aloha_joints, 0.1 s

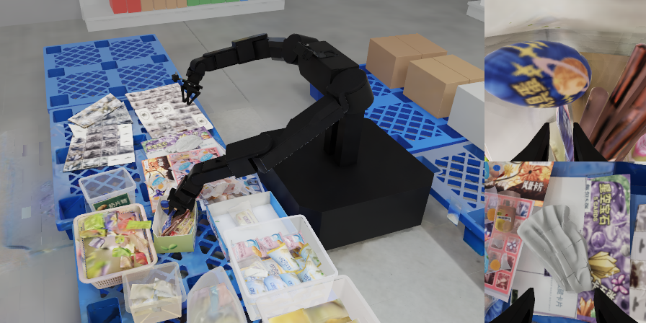R joints -19 71 25 -80 -84 13 56, 425 -495 232, 44 26 -86, 17 -96 -20, 47. L joints 63 -4 -88 29 -11 -36 -2, 639 67 65, 46 -22 -86, -78 36 -51, 19. Camera 867 1484 1270, -28 -78 -56, -94 34 0
[1.103, -0.077, -1.541, 0.507, -0.192, -0.627, -0.041, 0.19, -0.331, 1.247, 0.440, -1.398, -1.465, 0.227, 0.974, 0.47]

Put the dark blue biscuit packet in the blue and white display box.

[1.096, -0.014, -1.565, 0.364, -0.221, -0.594, 0.033, 0.19, -0.331, 1.247, 0.440, -1.398, -1.465, 0.227, 0.974, 0.48]
